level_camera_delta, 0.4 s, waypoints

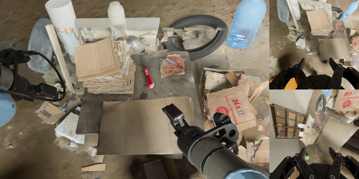R 55 548 320, -31 52 80, 37 84 -40, 88. L -346 518 409, 15 91 38, 99 -13 -7, 87. Camera 864, -8 77 63, 100 10 0

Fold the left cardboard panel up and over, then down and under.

R500500500500500500500 L503709449475494427500
